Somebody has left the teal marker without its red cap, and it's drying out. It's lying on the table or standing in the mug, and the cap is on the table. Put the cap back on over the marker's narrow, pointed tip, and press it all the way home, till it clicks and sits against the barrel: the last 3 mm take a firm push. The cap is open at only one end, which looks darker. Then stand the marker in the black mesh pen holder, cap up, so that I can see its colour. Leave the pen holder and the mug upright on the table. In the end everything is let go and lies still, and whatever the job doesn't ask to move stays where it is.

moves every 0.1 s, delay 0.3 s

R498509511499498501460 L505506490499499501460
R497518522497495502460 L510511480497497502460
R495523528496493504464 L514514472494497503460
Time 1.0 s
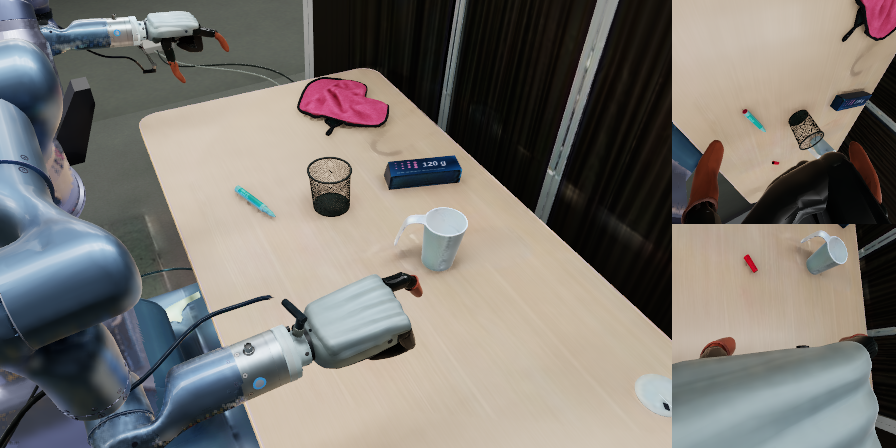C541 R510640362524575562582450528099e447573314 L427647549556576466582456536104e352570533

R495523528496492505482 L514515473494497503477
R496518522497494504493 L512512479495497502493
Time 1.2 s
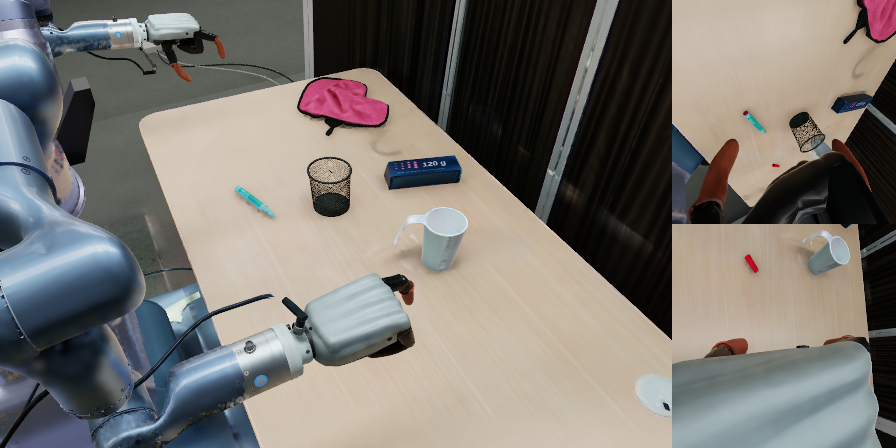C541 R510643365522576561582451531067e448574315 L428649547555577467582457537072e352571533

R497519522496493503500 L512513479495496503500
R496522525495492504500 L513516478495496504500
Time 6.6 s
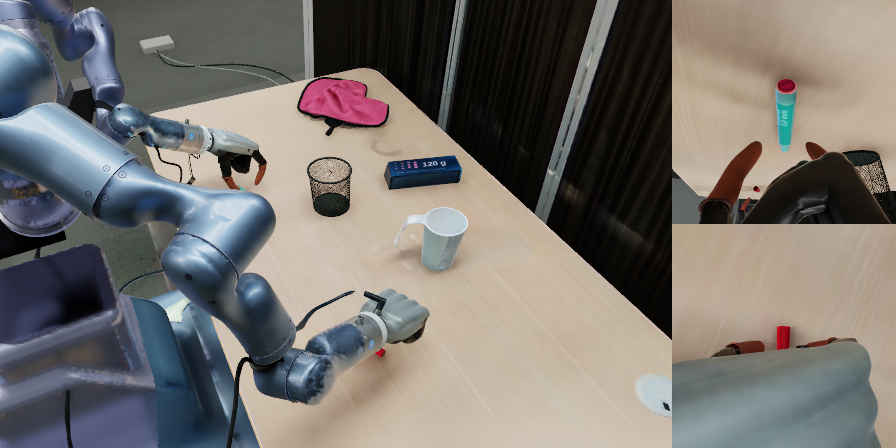C541 R514693399470590532568497574039e469594346 L451693500541579455573502568038e384613514

R500512499 L499512501501499500500
R498513499 L499513500
R499508500 L500508498
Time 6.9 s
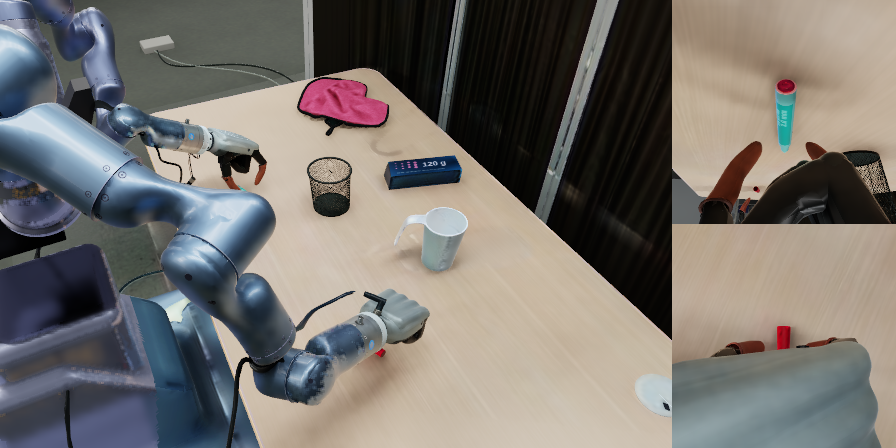C541 R514694399470590532568497573039e469595346 L451694500541579455573501568038e384613514

R499507500 L500507499
R499507500 L500508499
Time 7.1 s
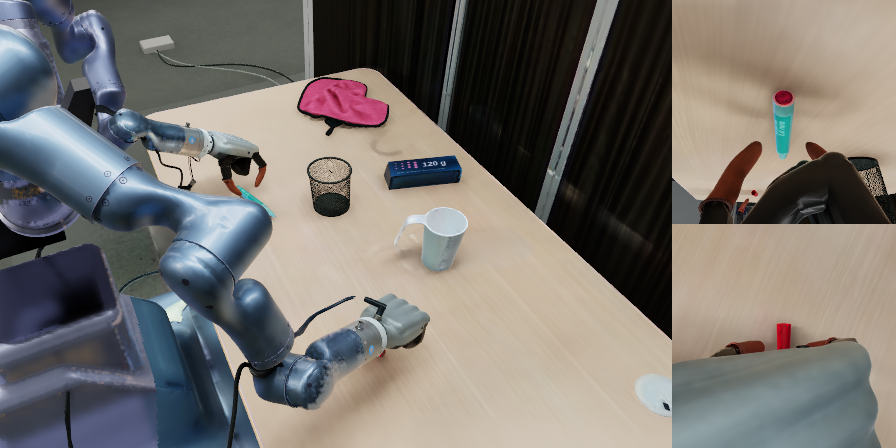C541 R514696398470590532568497573039e468598347 L451696501541580456572501569038e384614513

R499508500 L500508499
R499506500 L500506500e507500498
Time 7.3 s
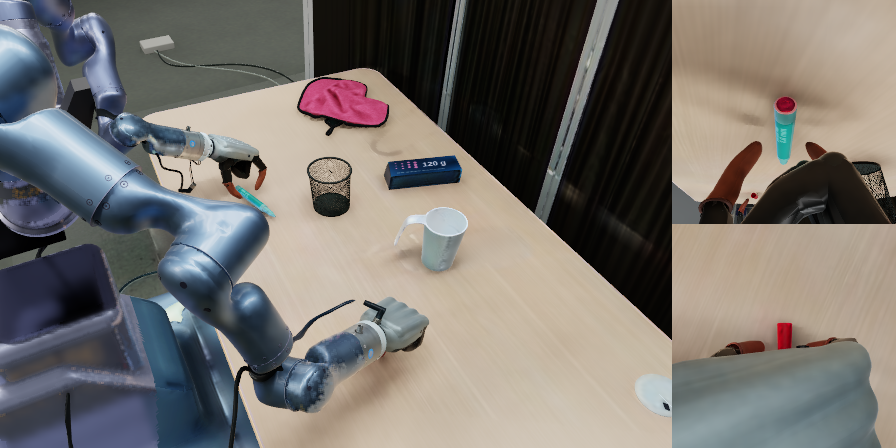C541 R514698398470590532568497573039e466600348 L451698501541580456572501569038e384615512

R499506500 L500506500e508499498
R499506500 L500506500
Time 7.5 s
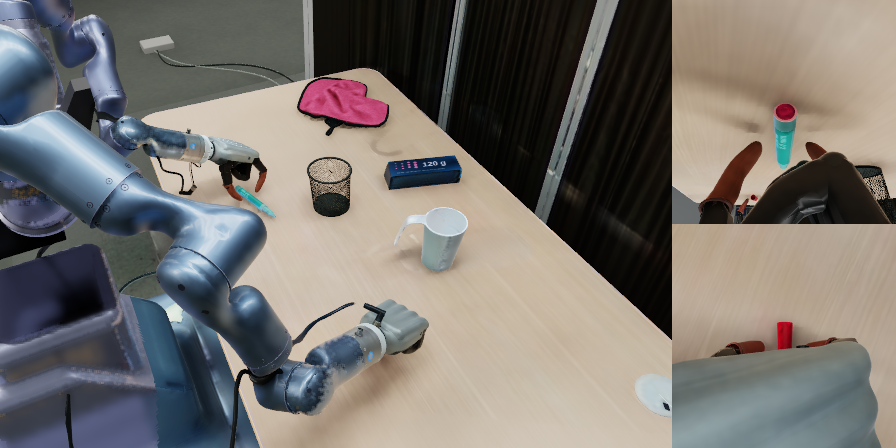C541 R514699398470590532568497573039e466601349 L451699501541580456572501569038e384615512

R499504500499500500462 L500504500500500500462
R499502500499500500462 L500502499500500500462
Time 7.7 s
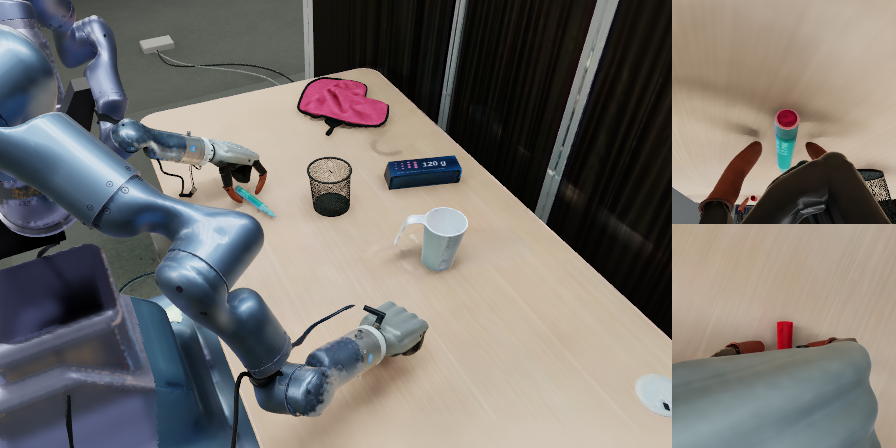C541 R514701398470590532568497573039e465603350 L451701501541580456572501569038e385616511

R500500501500501500489 L500501500500500500490
R501500501500501500488 L500501500500500500490
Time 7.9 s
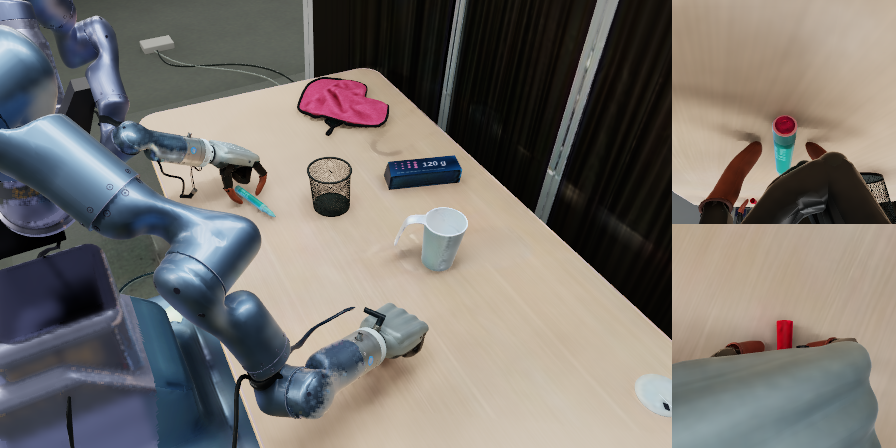C541 R514702398470590532568497573027e464604350 L451701501541580456572501569027e386616511

R501500500500501501488 L501500500500500500490
hold
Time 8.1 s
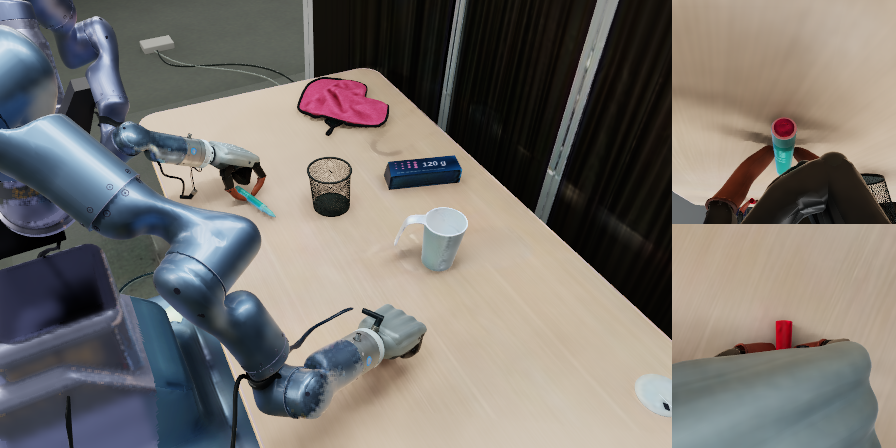C541 R514702398470590532568497573015e464604350 L451702501541580456572501569015e386616511

hold
hold
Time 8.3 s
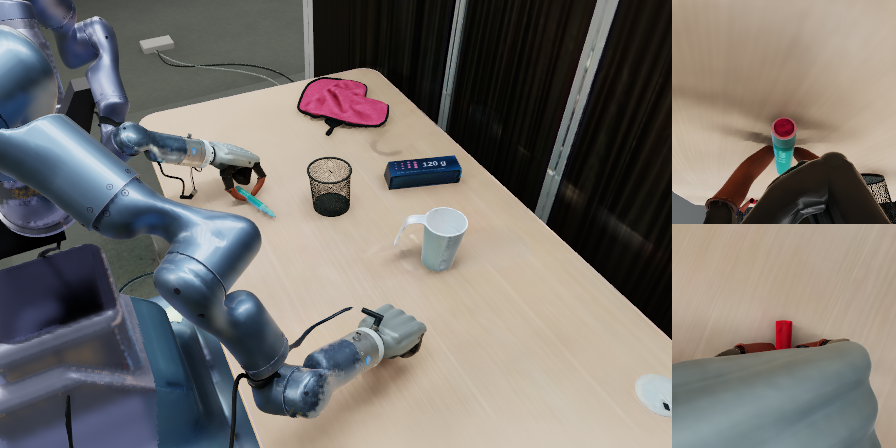C541 R514702398470590532569497573015e464604350 L451702501541580456572501569015e386616511

hold
R500490503 L500490499
